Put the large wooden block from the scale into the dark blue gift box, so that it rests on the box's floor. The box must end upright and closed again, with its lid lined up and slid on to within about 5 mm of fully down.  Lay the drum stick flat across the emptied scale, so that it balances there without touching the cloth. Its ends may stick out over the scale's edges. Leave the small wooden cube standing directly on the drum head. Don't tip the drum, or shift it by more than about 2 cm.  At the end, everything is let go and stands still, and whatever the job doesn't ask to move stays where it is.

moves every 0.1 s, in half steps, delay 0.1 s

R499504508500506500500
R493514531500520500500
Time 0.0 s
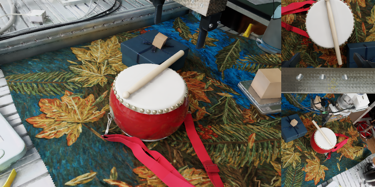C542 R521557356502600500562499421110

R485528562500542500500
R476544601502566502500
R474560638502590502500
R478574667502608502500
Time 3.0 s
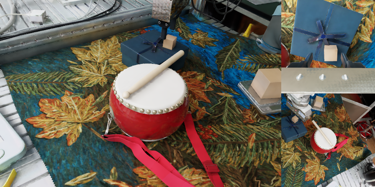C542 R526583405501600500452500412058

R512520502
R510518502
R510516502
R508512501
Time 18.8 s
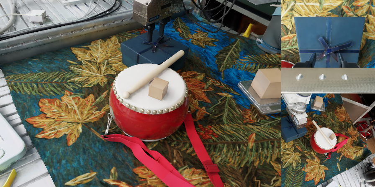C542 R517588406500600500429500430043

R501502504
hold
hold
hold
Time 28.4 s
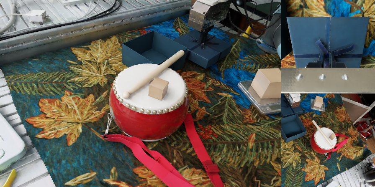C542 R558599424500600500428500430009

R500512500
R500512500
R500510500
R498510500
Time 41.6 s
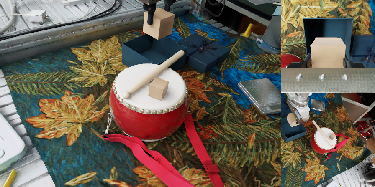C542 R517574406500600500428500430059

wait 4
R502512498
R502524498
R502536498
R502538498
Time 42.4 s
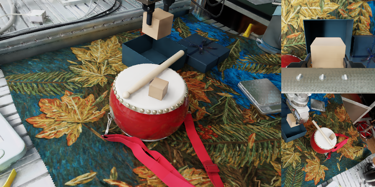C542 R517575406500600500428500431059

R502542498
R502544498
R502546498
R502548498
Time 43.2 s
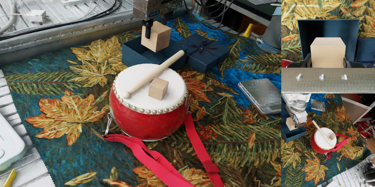C542 R517585406500600500428500431059

R502538500
R504540501
R504540501
R504538501
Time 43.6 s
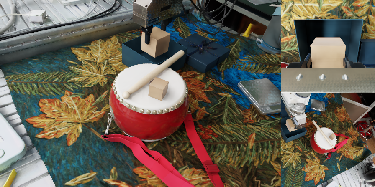C542 R517590406500600500428500431059

R502536500
R502532500
R502530500
R502526500
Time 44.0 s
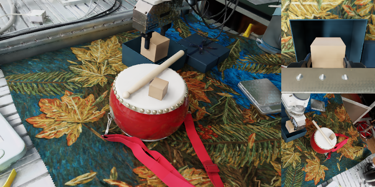C542 R517594406500600500428500431059

R502524500
R502522500
R502520500
R502518500
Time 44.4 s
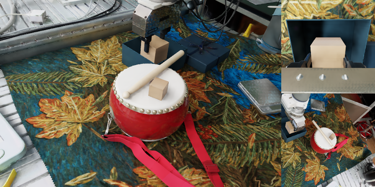C542 R517597406500600500428500431059

R502516500
R502516500
R504514501
R504514501
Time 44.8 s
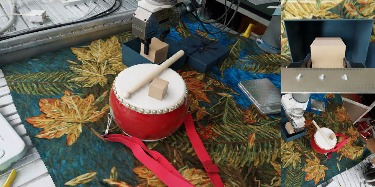C542 R517598406500600500428500431059

R504512501
R502512500
R502510500
R502510500
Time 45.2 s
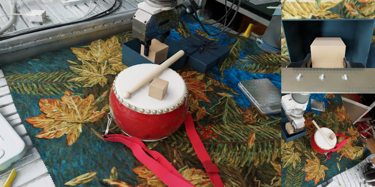C542 R517600406500600500428500431059

R502510500
R502510500
R502512500
R502512500
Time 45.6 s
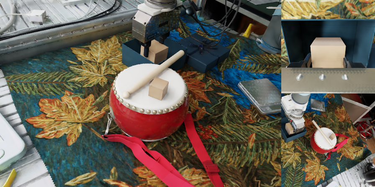C542 R517601406500600500428500431059

R502512500
R504510501
R504508501
R504506501
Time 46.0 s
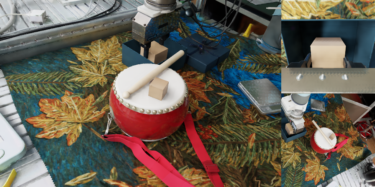C542 R517602406500600500428500431059

R502504500
hold
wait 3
R502500500500500498517
R502500500500500498517
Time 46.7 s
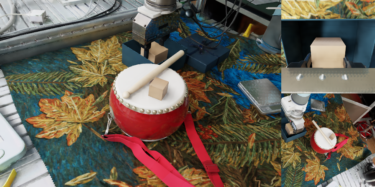C542 R517602406500600500428500430060

R502488500500500500514
R500474500
R498462500
R498458500
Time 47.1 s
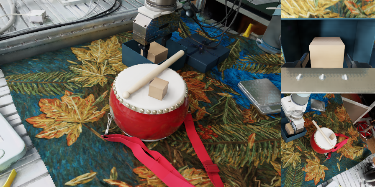C542 R518602406501600500428500430075

R498454500
R498452500
R498450500
R496454499
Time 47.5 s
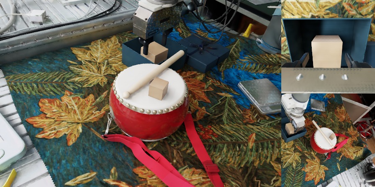C542 R518597406501600500428500430075

R496464499
R498474500
R498484500
R498488500
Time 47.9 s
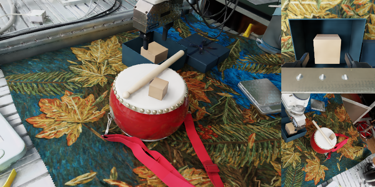C542 R517593406501600500428500430075

R498492500
R498494500
R498494500
R498496498
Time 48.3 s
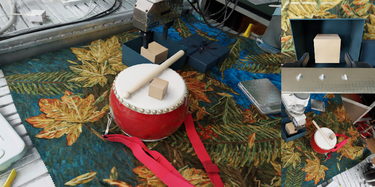C542 R517592406500600500428500430075

hold
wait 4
R518496511
R564486543
R629480577
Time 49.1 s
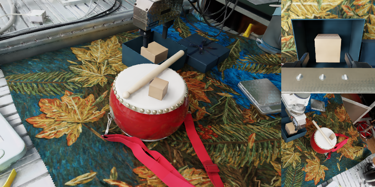C542 R518591406500600500428500430075

R691484604
R731498609
R689506583
R680520565
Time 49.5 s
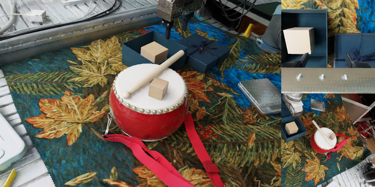C542 R537589417500600500428499430075

R641526544
R599522529
R562518517
R535512510
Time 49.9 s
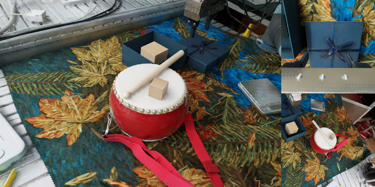C542 R555591424499600500428499430075

R517508505
R510504504
R506504503
R504502501
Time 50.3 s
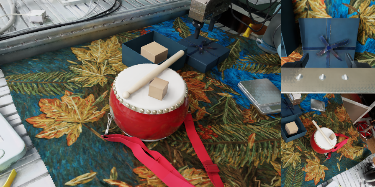C542 R558591424499600500428499430075

hold
hold
hold
hold
R498508500500498500460
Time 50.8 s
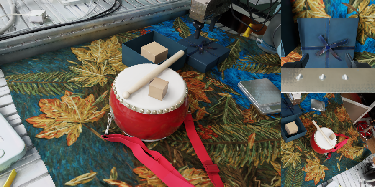C542 R558592424500600500428500430075

R498518500500498500460
R498524500500498500466
R498528500500500500486
R498528500
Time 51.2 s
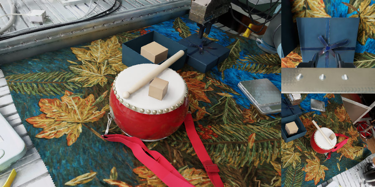C542 R558593424500600500428500430032

R498528500
R498524500
R500522500
R500520500
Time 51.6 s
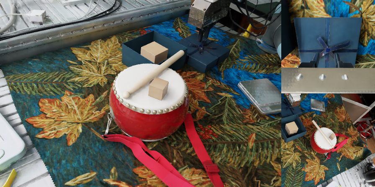C542 R558597424500600500428500430030

R500518500
R498516500
R498514500
R498514502
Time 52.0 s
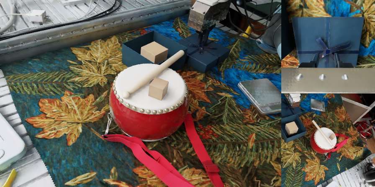C542 R558599424500600500428500430030

R498512502
R498512500
R498510500
R500510500
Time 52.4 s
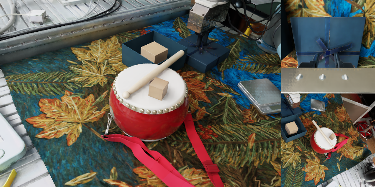C542 R558600424500600500428500430030

R500510500
R500510500
R498508502
R498508502
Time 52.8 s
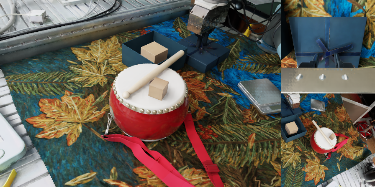C542 R558601424500600500428500430030

R498508502
R498508502
R498508500
R498510500
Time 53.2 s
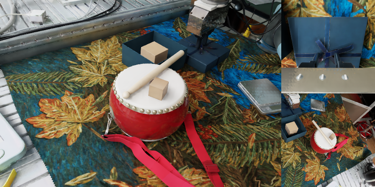C542 R558602424500600500428500430030

R500508500
R500506500
hold
hold
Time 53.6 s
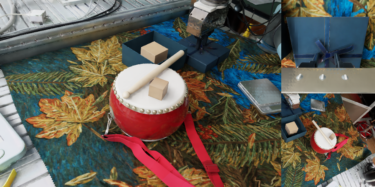C542 R558603424500600500428500430030

hold
hold
R498500500500498500470
R498500500500498500470
R502494500500498500480
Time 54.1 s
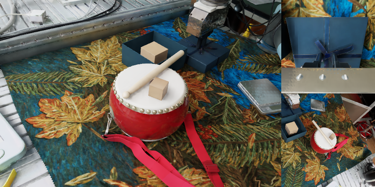C542 R558603425500600500428500430015

R502494500500500500491
R502494500500500500491
R500494500500500500491
R498484502
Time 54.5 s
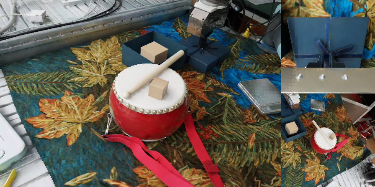C542 R559603424500600500429500430009

R498472502
R498462502
R498462502
R498458502
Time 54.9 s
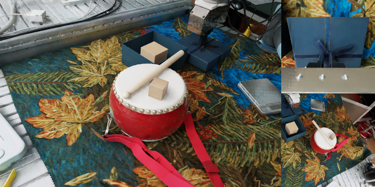C542 R559601424500600500429500430009

R498454500
R498452500
R498450500
R498448500
